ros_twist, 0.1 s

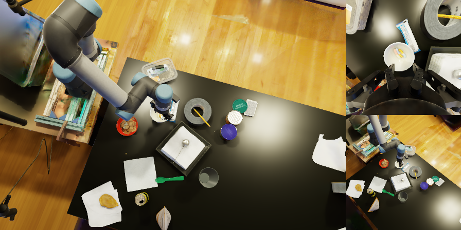R 480 -65 112, -8 -9 -99, 90 -43 -3, 56. Camera 616 -389 1405, -5 25 -97, 97 22 0

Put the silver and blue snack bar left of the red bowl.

twist: {linear: {x: 0.108, y: 0.265, z: 0.049}, angular: {x: -0.22, y: -0.05, z: 1.08}}
gripper: {position: 0.056}
